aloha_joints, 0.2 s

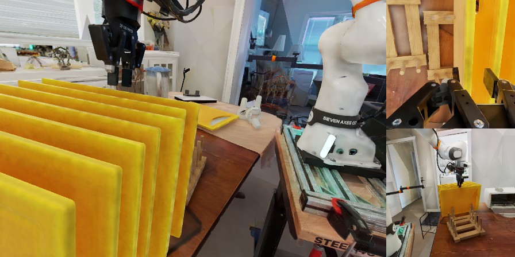R joints 19 10 10 -115 13 130 22, 520 322 339, -2 22 -98, 3 98 22, 37. Camera 258 657 420, 25 -88 -41, -95 -30 7
[0.328, 0.180, 0.168, -2.005, 0.223, 2.276, 0.384, 0.42]

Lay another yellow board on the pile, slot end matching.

[0.348, 0.272, 0.171, -2.004, 0.201, 2.392, 0.388, 0.43]
